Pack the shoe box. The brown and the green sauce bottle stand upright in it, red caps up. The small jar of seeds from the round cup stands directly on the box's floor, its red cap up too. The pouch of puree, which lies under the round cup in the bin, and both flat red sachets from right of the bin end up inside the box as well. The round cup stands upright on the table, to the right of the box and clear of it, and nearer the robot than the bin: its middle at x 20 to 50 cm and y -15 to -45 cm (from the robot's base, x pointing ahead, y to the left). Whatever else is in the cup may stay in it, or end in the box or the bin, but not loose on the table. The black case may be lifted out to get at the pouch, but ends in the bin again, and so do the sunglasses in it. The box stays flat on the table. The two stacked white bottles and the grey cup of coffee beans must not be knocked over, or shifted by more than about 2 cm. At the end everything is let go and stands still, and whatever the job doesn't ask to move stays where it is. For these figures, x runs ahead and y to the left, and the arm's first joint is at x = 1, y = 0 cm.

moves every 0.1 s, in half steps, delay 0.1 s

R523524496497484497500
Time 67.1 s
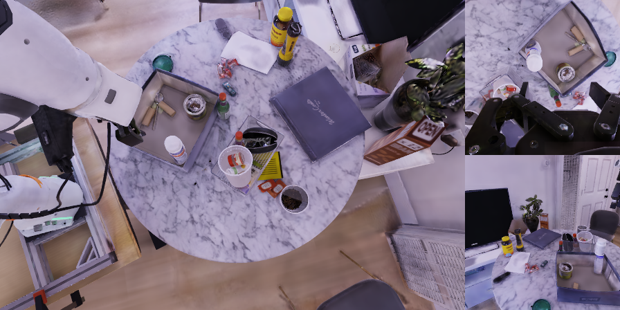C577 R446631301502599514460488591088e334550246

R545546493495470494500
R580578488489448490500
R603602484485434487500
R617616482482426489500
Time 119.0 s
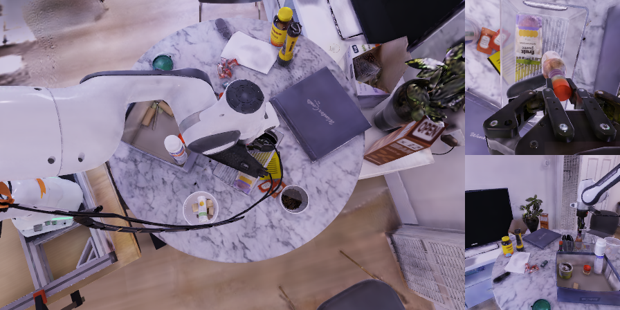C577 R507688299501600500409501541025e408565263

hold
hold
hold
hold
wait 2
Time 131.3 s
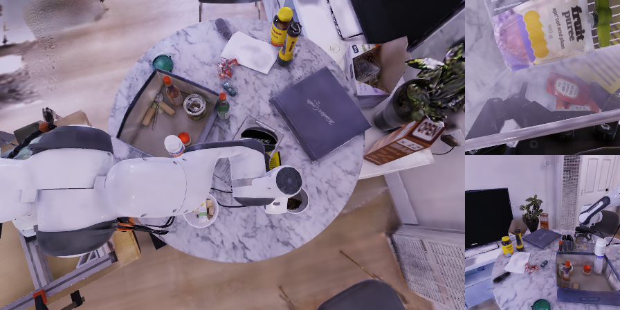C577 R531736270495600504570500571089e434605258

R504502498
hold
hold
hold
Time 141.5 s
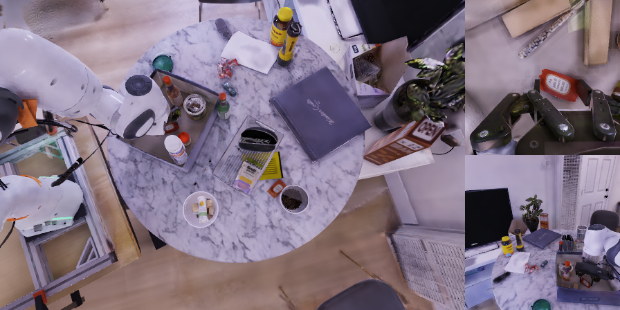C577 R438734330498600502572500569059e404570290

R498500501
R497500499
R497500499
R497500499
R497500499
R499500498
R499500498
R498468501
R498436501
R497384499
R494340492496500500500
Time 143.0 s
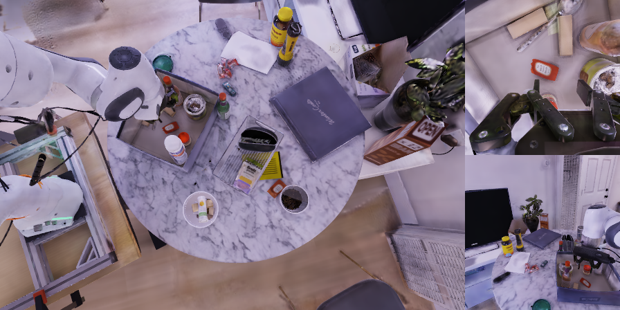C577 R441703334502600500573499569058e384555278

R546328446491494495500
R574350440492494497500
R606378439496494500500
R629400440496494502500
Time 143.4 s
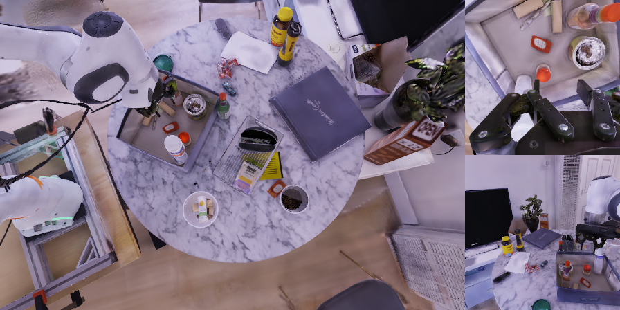C577 R451679327508600496572497570058e369548270

R642420440497494503500
R649430442495494504500
R655450439495494504500
R660468437495494504500
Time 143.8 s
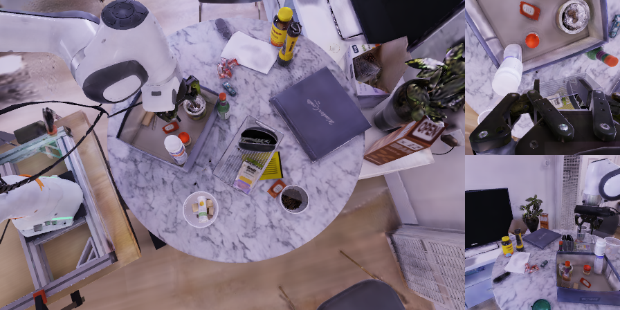C577 R473666317511599494572496570058e372549268

R661494429495492504505
R661514425496492506505
R655540419496492506510
R651560417496492506506
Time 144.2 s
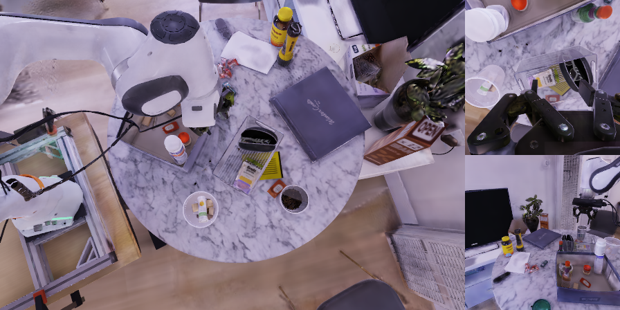C577 R496665305512599493571496570064e385553269

R642580416495492504511
R638592416496492502506
R636600417498492501511
R634604418498492501506
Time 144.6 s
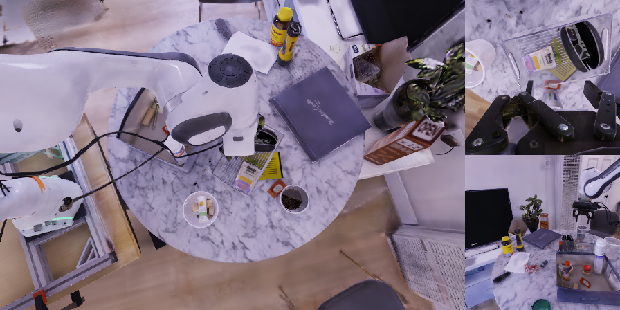C577 R514676290512599489571499571076e402562268

R630612419497492499511
R628620423499492498506
R614636436496490495506
R602648443495488494500
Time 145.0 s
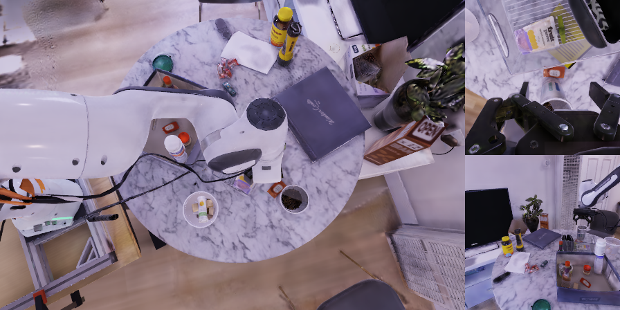C577 R530693277513598487570500571088e416574267

R579640462495488494500
R561626475495490494500
R544580487496492495500
R532540494498494496500
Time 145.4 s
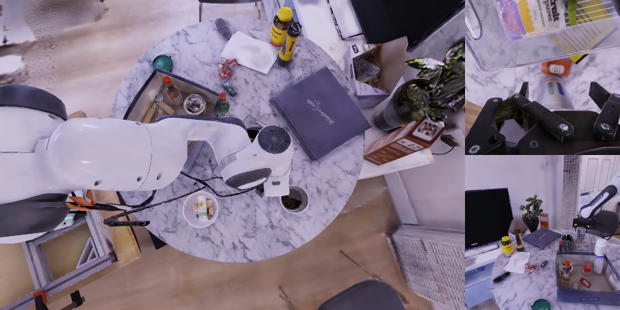C577 R538714271517597485568500574088e426587266

R524512500
R517498503
R512498501
R507502501
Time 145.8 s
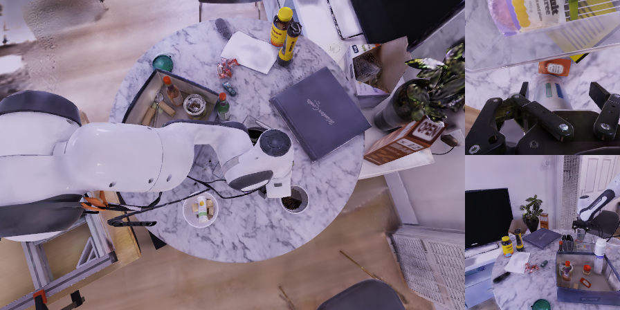C577 R540714272518597485567499574088e428590266

R504504500
R504506498
R502504499
hold
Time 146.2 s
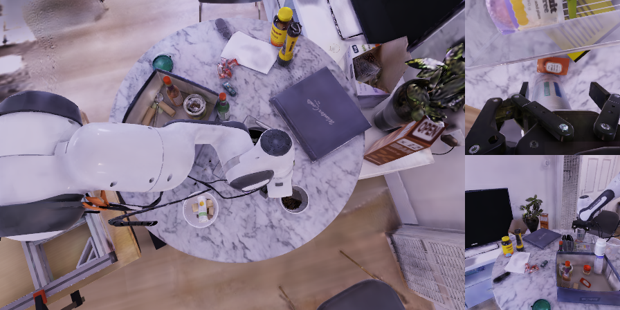C577 R541714271519597484567499575088e428591266

hold
hold
hold
hold
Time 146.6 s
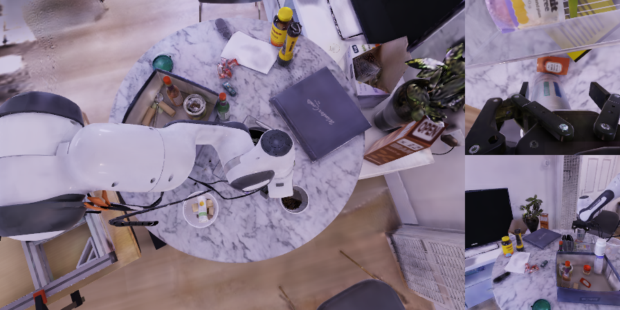C577 R541714271519597484566499575088e429592266

R497524497502500504500
R496548495503500507500
R502578490502500505500
R511598486
R518598485
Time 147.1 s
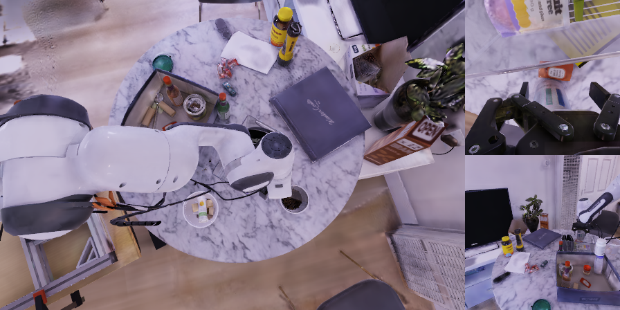C577 R540722270516598484566502575088e431596266

R525592487
R526568490
R525550493505500496500
R523526496505500496500
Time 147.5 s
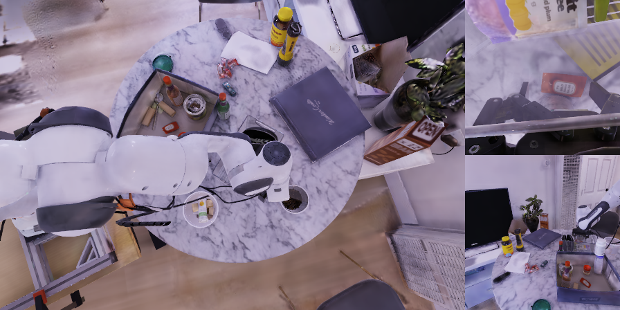C577 R541735269514598484566503575088e434605266

R517512499505500496500
R513502501505500498500
R511500500505502498500
R508500499
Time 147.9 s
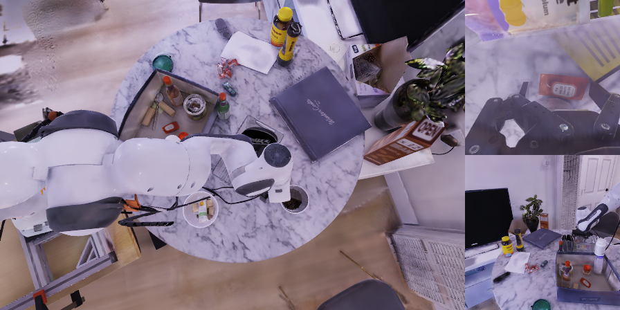C577 R543736269515598484565502576088e435608266

R505502498
R502502499
R502502504
R501502506
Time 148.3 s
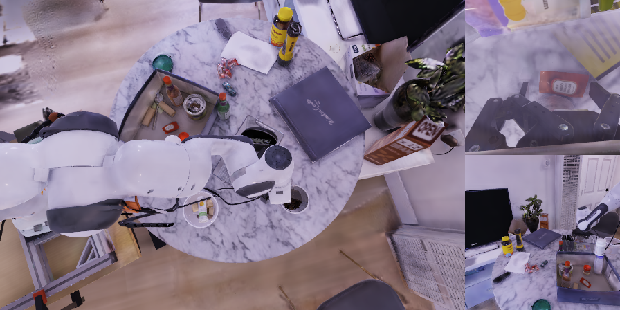C577 R543736268516598485566501575088e435608266

R501500506
hold
hold
hold
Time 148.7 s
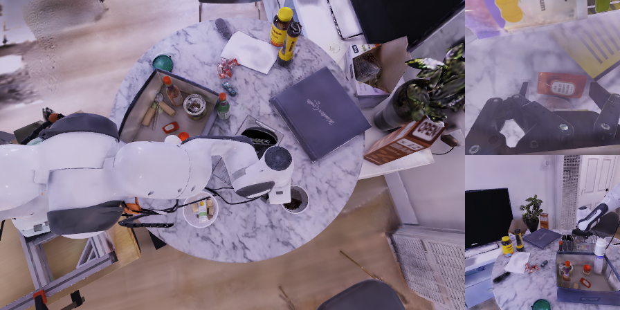C577 R543736269516598486566500575088e435608265

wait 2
R502502499
R504504498
R504506498
R502504499
R502504499500500500460
R502502499500500500460
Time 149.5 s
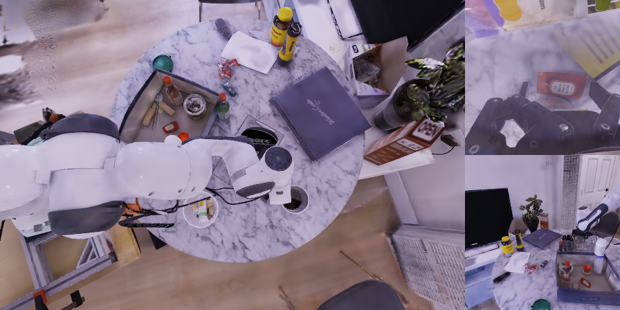C577 R544737268516598486566500575086e435609265

R502502499500500500460
R500502500500500500460
R500502500500500500460
R496504502500500500460
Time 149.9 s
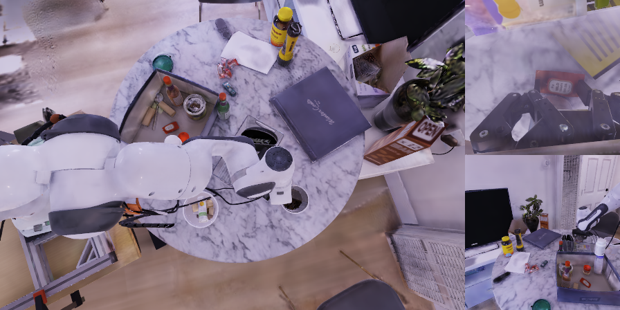C577 R544736268516598486566500575055e435609265

R496504502500500500460
R496504500498500501460
R496504500498500501460
R496504500
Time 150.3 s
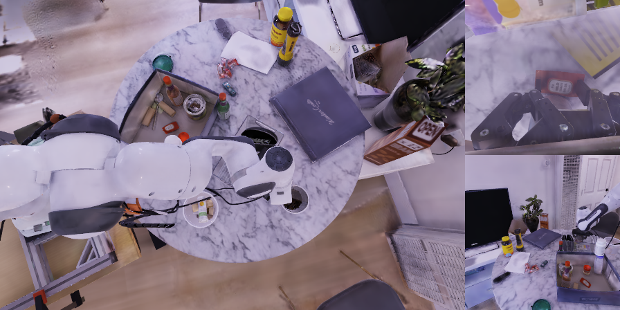C577 R544736268516598486566500575054e435608265

R496504500
R496504500
R496504500
R493484503
R488464508
R485444511
R482424513
R479428507
R477442502
R474458496
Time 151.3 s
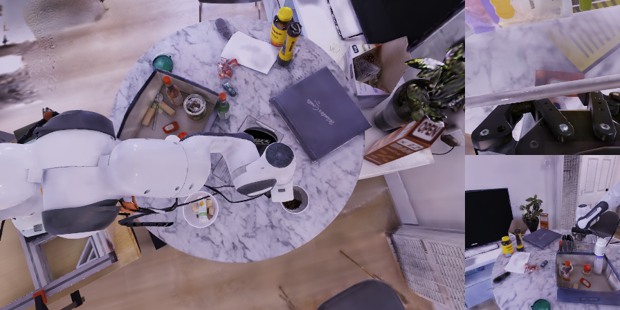C577 R545730271518597487565498576054e434605265

R473470494
R476474495
R479474496
R483476497
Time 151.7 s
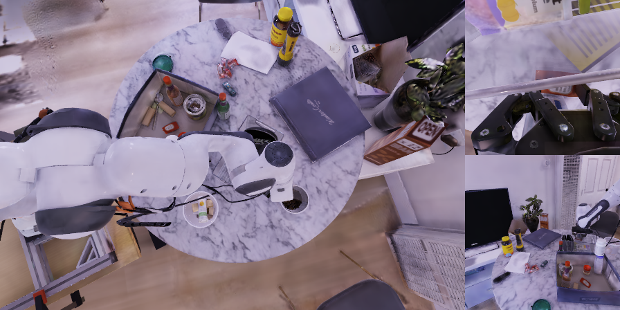C577 R543728270517598486566499576054e433602266

R488480497
R492488497
R497498497
R500504496
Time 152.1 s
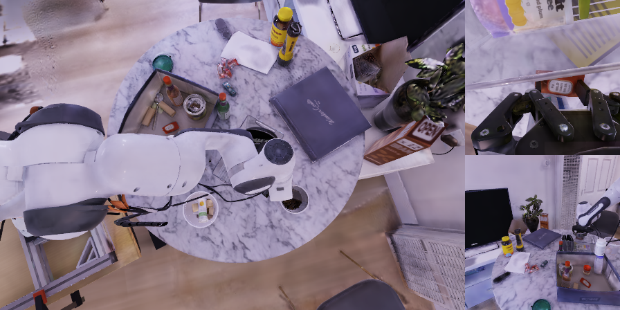C577 R542726270516598486566500575054e432600266

R503506497
R505504498
R508504499
R509502500
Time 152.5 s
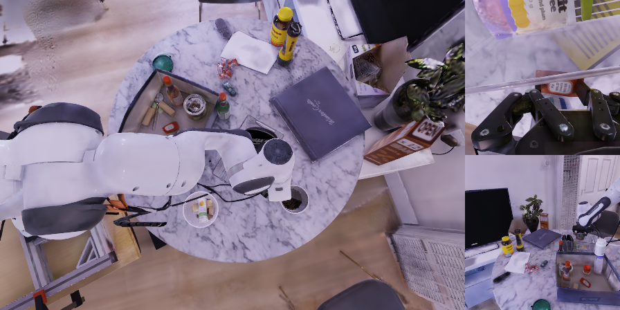C577 R541726270515598485566501575054e432599266

R507502501
R507502501
R507502501
R509502500
R502472504
R497440508
R488390517502498499490
R472348521501496502490
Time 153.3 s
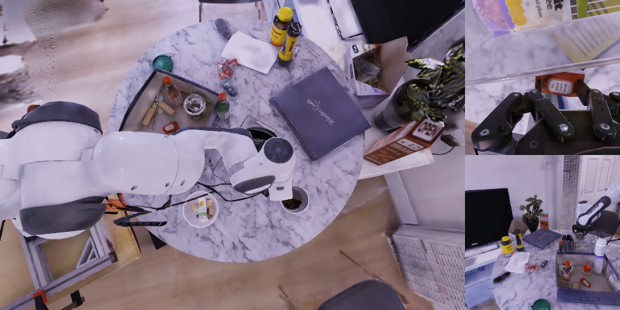C577 R543721271518597485566499575054e430595266

R449326532502492505490
R428318544504488509490
R397362577505486511490
R371408604506484513490
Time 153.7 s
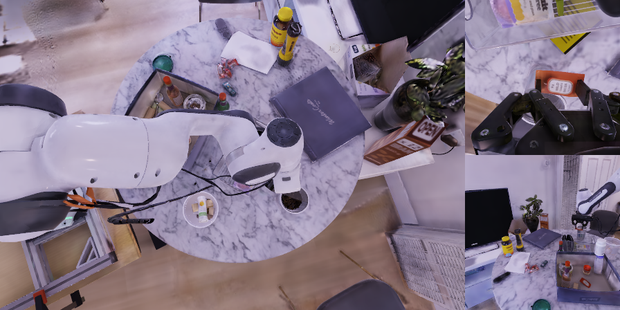C577 R541696277518597486565499576054e423583268

R356460628506484513490
R348490639505488511490
R346502635504490509490
R348502630503490507490
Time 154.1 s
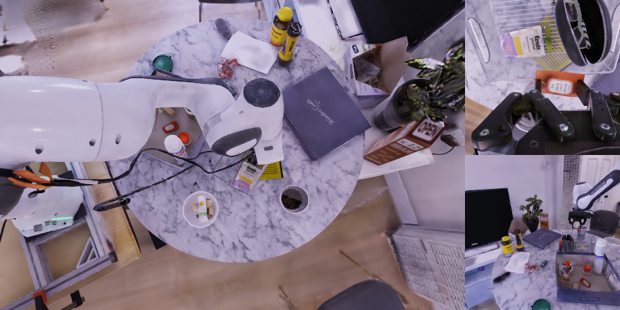C577 R523692298514598488559501581054e413572272

R346498616504490505490
R343496604503490503490
R334492584503490501490
R326490572503490501490
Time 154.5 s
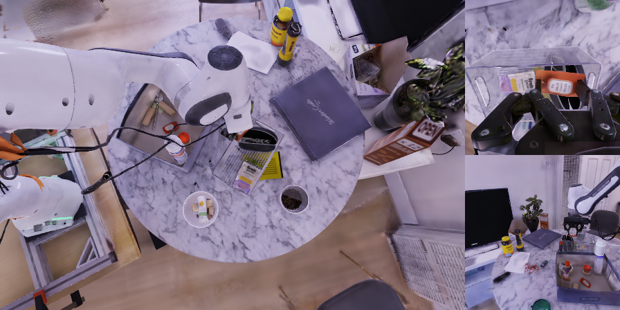C577 R502693317511599490555502583054e405565277

R315488553503490501490
R311488539502490499490
R307486524504490498490
R303486516504490498490
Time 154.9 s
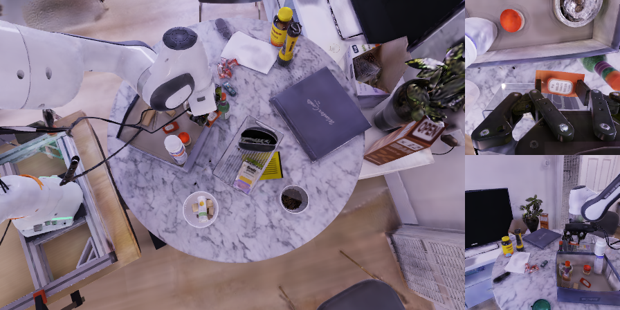C577 R476694328510599492551502586054e393558277

R307500510504488498490
R311514509504488498490
R356564501504490500490
R400608497504490500490
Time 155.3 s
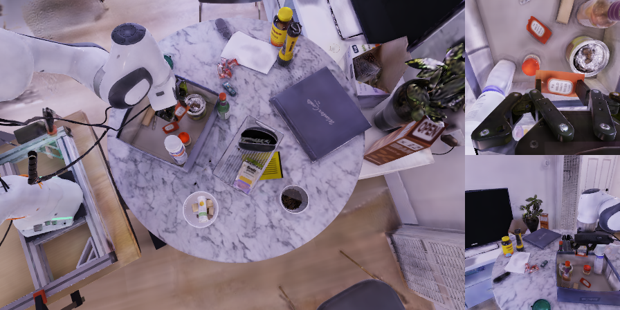C577 R450697331510599493546502589054e385554277

R448646493504492500490
R478670495505494502490
R492660501504496505490
R499640507
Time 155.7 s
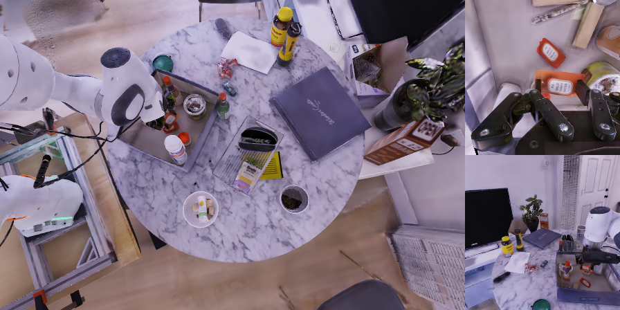C577 R443718328510599494543501590054e392560282

R507602515
R509572520
R509540520
R507518516
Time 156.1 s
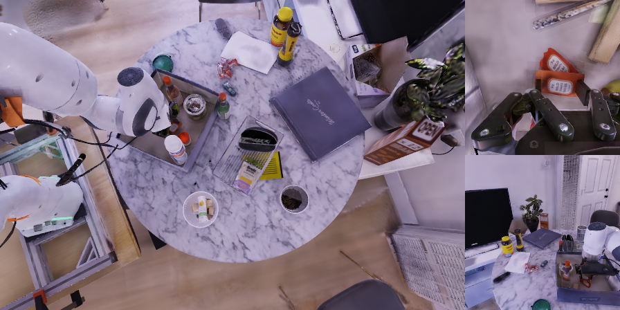C577 R442731329508599494543502590054e402568290

R507506515
R505500511
R504500509
R501500508
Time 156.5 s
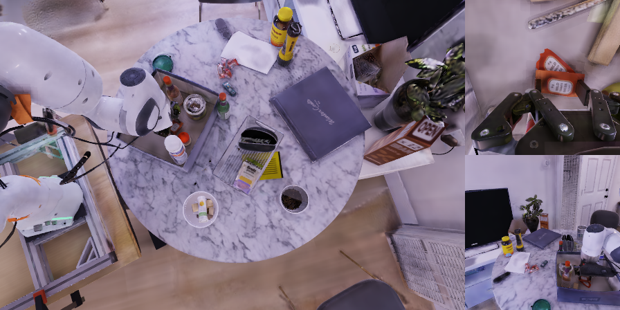C577 R443732330509599494543501590054e403570291

R501500506
R500502504
hold
hold
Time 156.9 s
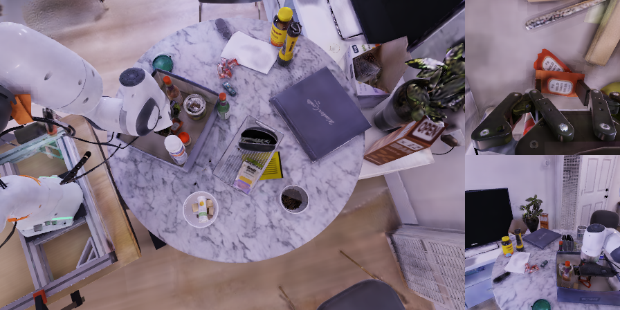C577 R443732330509599495542500591054e403570291

hold
hold
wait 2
R500500500500500500515
R500500500500500500515
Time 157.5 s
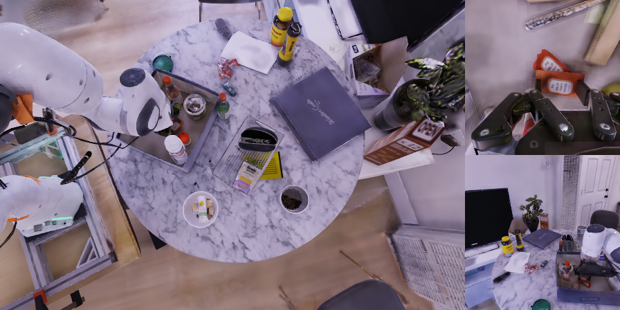C577 R443732330509599496542500591054e403570291

R500500500500500500515
R500500500500500500510
hold
hold
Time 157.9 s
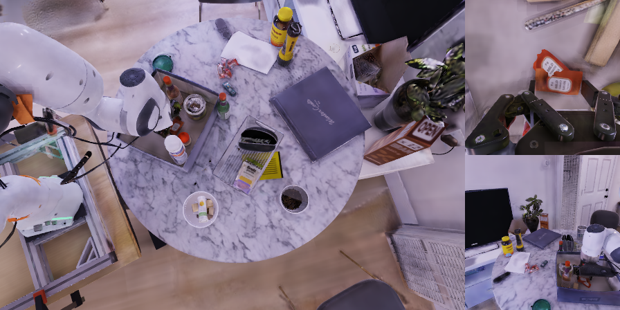C577 R444732331510599496542500591069e402568289

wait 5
R500468500
R500438500
R513392499500490500500
R524352489497478499500
R563352474495456498500
R596366461493438499500
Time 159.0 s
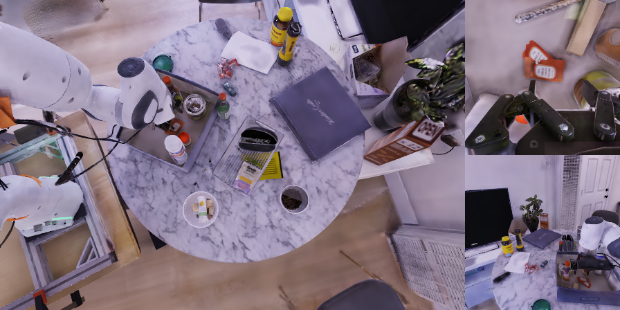C577 R450718335512599499534497594069e399564284

R620390455491426500500
R634408462489422500500
R642422465489418500500
R645432466489414500500
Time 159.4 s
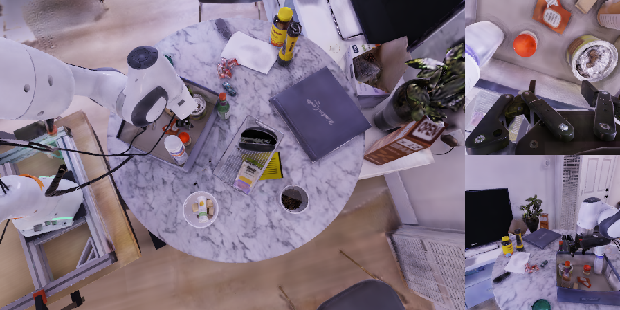C577 R471702329516599499498501600069e396559275

R642450449490410502500
R640466435490408502500
R632490414490410502494
R624506400490412502494
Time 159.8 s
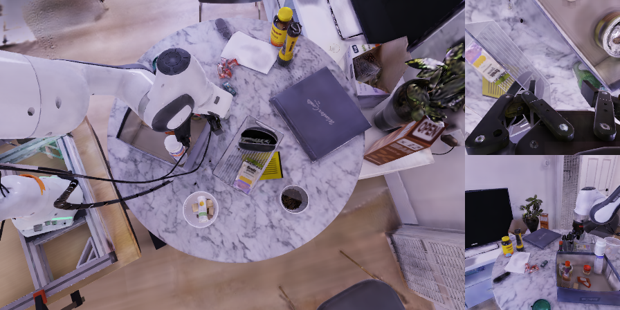C577 R494694318520598501455508589068e401561268

R615520389490414502492
R608526385492414501500
R596526397493424499495
R585524411495432498500
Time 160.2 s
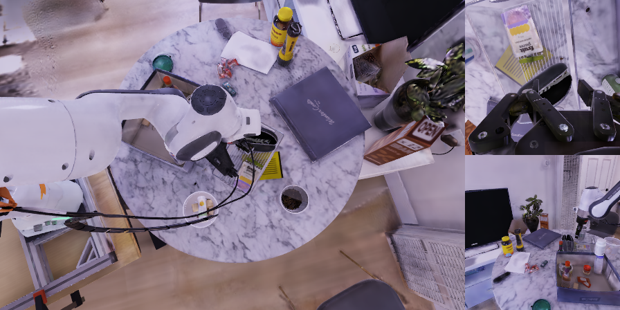C577 R511697299520598503423514563060e409567259

R557516450497452499500
R533506485500470500500
R514498507501482502500
R505492515501488502500
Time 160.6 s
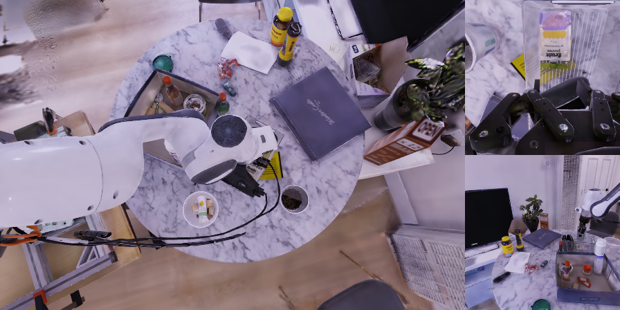C577 R518700292521598504414516549058e414571253

R500490511501492502500
R497492503501492502500
R497494499
R498498495
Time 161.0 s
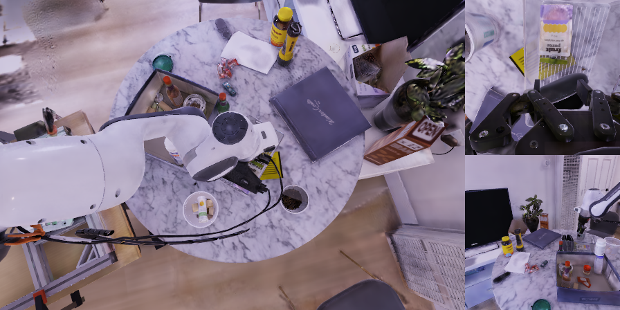C577 R518699293521598505413516546058e414571253

R498500496
hold
R497502503
R498500505
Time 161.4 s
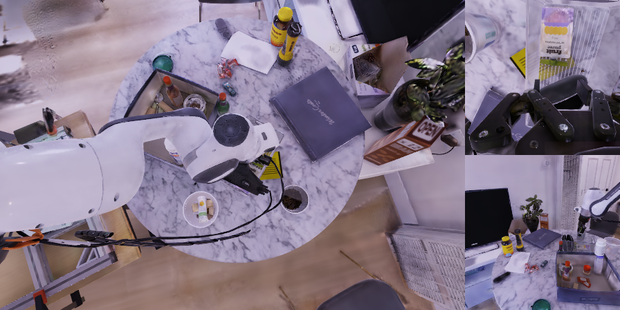C577 R518699293520598505412515545058e414571252

hold
hold
hold
hold
